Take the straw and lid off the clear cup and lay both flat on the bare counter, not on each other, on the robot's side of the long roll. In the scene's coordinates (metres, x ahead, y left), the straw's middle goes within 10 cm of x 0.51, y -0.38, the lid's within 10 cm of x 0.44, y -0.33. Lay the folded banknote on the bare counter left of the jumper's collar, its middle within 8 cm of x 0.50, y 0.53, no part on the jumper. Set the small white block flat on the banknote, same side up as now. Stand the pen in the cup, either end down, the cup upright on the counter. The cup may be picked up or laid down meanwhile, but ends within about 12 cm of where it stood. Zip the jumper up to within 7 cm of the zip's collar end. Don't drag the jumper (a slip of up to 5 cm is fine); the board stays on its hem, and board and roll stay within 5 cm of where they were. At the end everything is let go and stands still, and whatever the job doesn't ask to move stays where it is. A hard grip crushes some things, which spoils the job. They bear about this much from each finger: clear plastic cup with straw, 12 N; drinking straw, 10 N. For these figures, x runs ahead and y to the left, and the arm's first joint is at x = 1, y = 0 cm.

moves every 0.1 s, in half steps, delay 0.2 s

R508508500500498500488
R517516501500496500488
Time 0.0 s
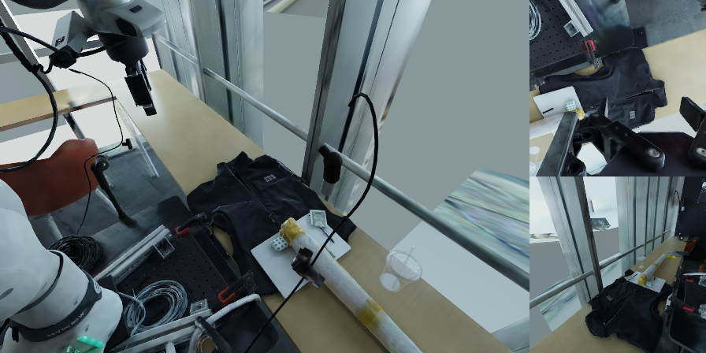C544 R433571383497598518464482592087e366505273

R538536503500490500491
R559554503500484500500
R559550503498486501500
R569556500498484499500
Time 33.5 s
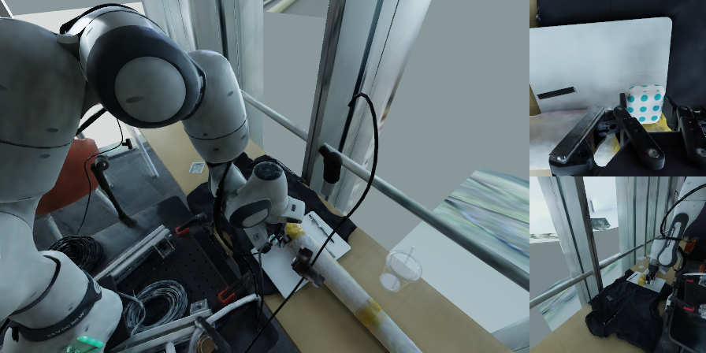C544 R507683369511599507448499586046e452525334

R422456569495494504490
R428474567495492504490
R432484566495488504490
R436490567495486504490
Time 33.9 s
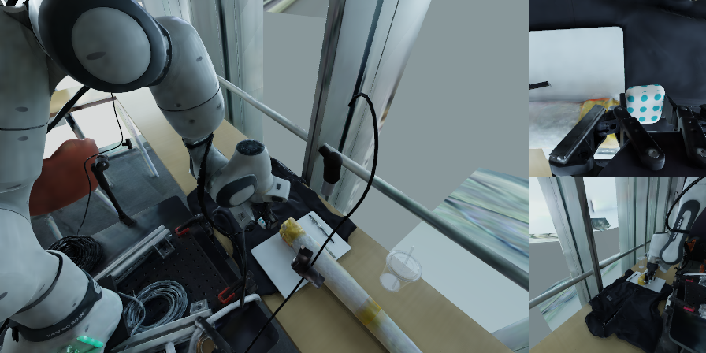C544 R496676381510599508445499584046e443519337

R457494546495488504490
R458496548497486503490
R458498554496482501490
R449500567496478501490
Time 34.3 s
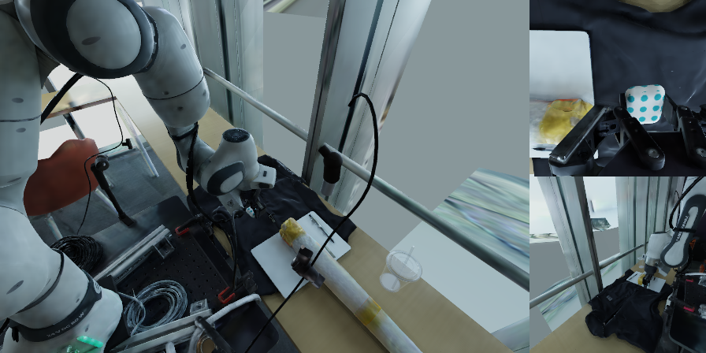C544 R489675388509599508440499580046e439518341

R457502559496484501490
R455502566496482501490
R453504568494482502490
R450506577494478502490
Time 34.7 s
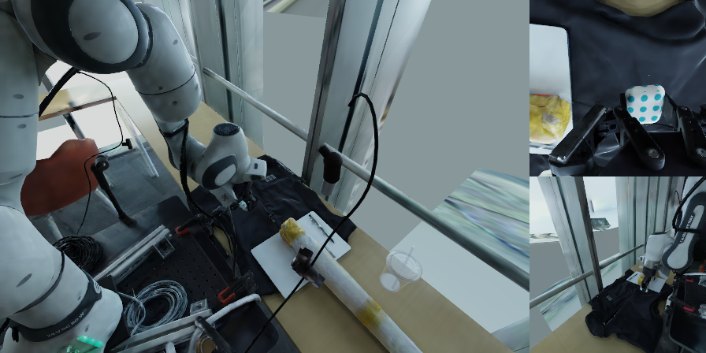C544 R481675396509599509433499574046e435518343

R462508563494484502490
R461512566496482501490
R458516571496480501490
R450520579494478502490
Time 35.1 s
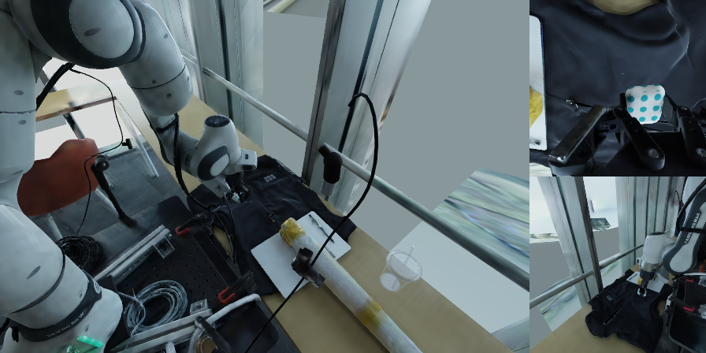C544 R474674405508599510426499567046e432518346

R461520566494482502490
R456522571494482502490
R456522576496480501490
R448524584496478501490
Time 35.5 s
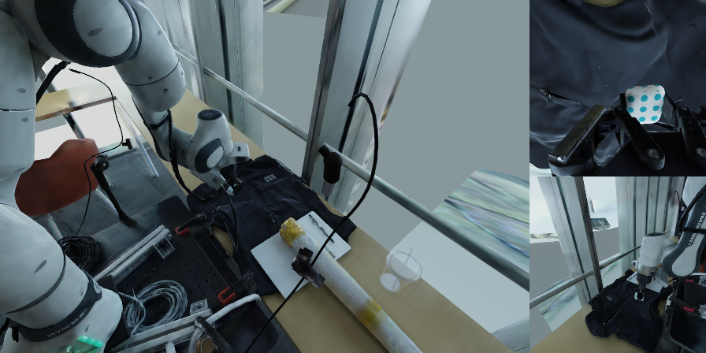C544 R466674414507599511419499559046e429519349

R460522570496482501490
R456524571494482502490
R454524576494480502490
R446524585494476502490
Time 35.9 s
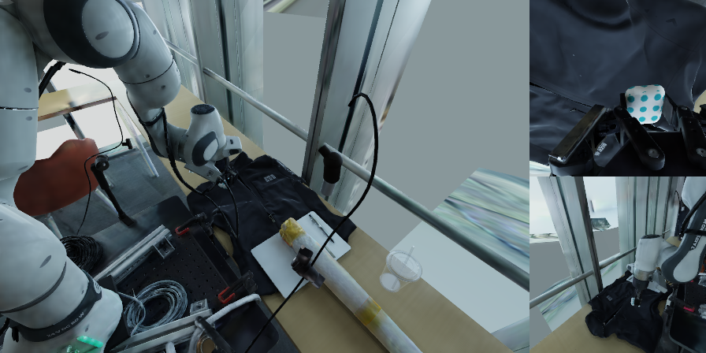C544 R460674422506599511415499552046e427521352

R456522571494480502490
R455524572496480501490
R453524574496478501490
R445524583496474501490
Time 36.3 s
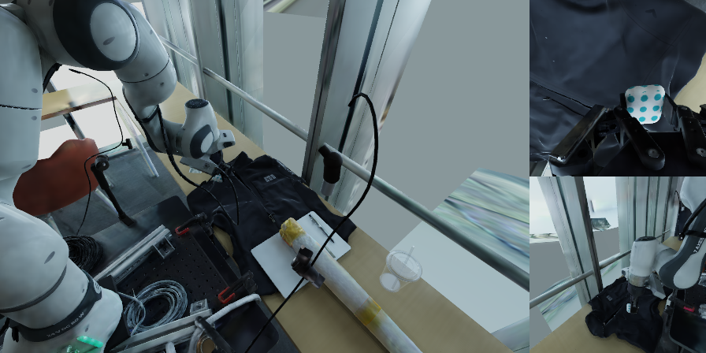C544 R453674431505599512410499544046e424523355

R456524569494478502490
R453524572494478500490
R452526577494476500490
R444526585496474499490
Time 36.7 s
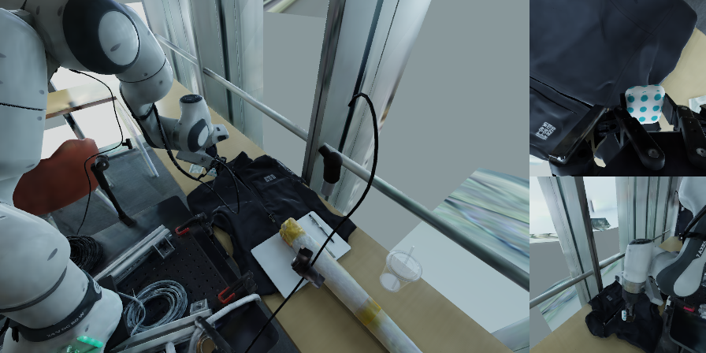C544 R446674440504599512407499536046e423526358

R454526570496478501490
R451528573496478501490
R449530575494476500490
R441530584494474500490
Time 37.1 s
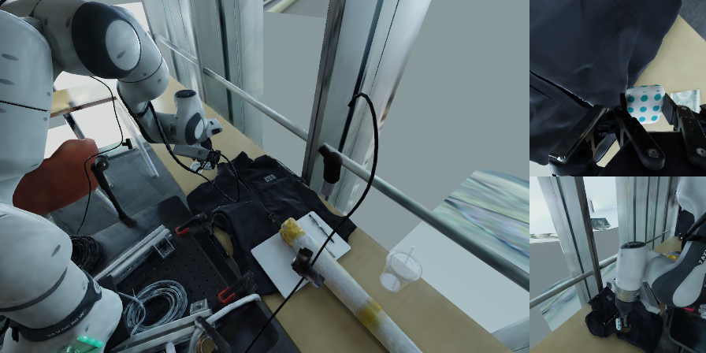C544 R439675449503599513404499527046e420529362

R452528570494478500490
R451536573496480501490
R451544573496482501490
R446552579496482501490
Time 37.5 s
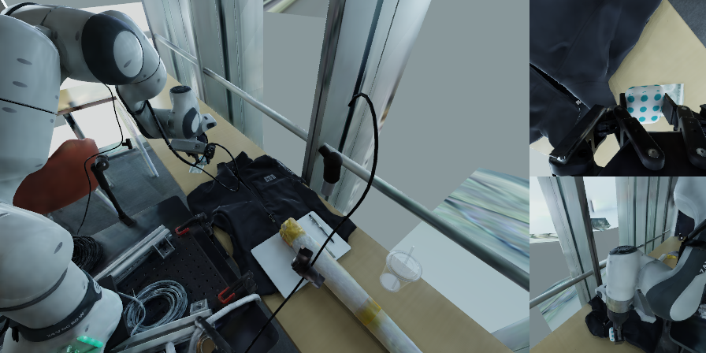C544 R431676459502599513401500517046e418535366

R443564583496484499490
R441576584496486499490
R446578579496490499490
R455580567496494501490
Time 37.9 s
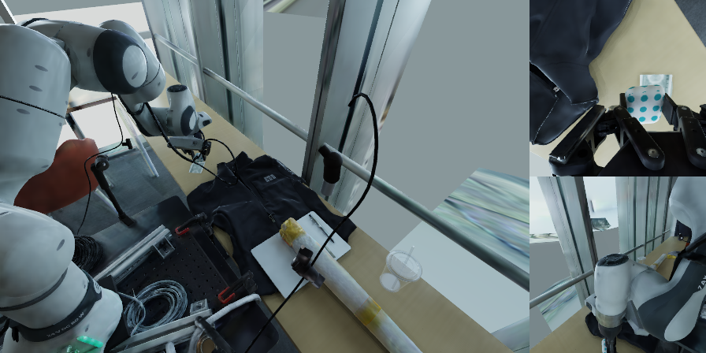C544 R425680467501599513401500511046e416541369

R465576556496496501490
R472570546
R479556535
R481552527
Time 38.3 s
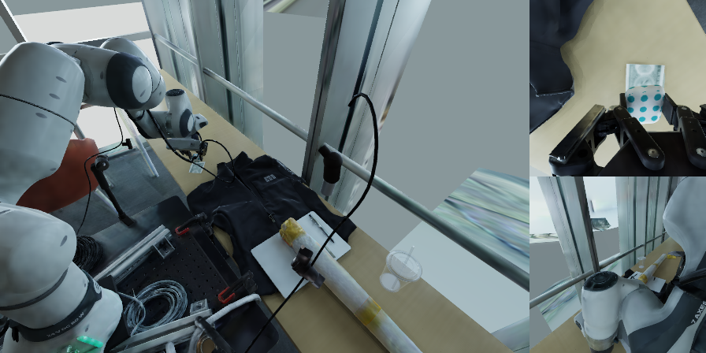C544 R420687474501599513400500509046e414551374

R483548520
R483546513
R484540511
R484540509
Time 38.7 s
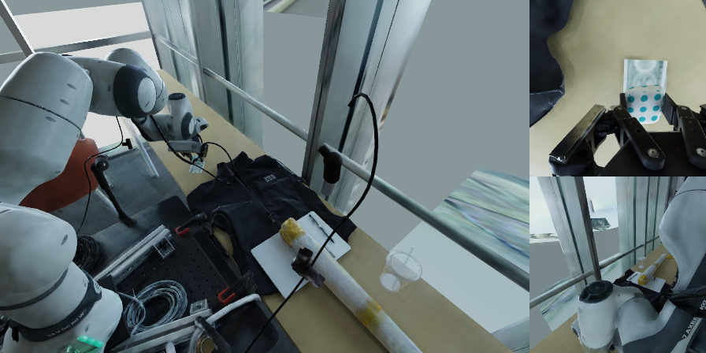C544 R420692476501599513400500509046e414556375

R483538507
R483538507
R483538505
R485536505
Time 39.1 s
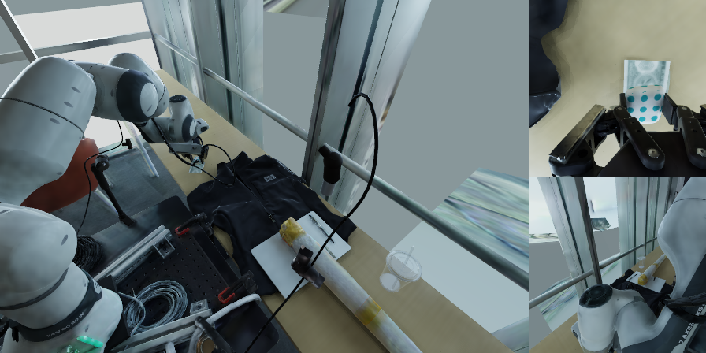C544 R420694477501599513400500509046e414559376

R485532505
R485528505
R485524506
R485522505
